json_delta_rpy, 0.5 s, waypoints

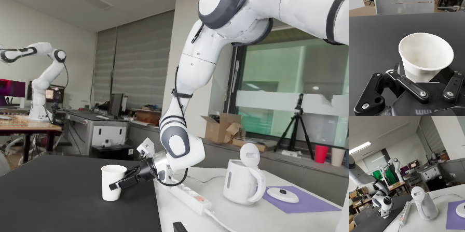R 569 345 65, 29 82 -49, 95 -33 1, 88. Camera -153 379 357, 95 -30 -4, -29 -95 13

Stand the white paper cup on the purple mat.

{"arm": {"position": {"x": 1.8, "y": 0.3, "z": -3.0}, "rotation": {"roll": -0.9, "pitch": 0.8, "yaw": -0.9}}}
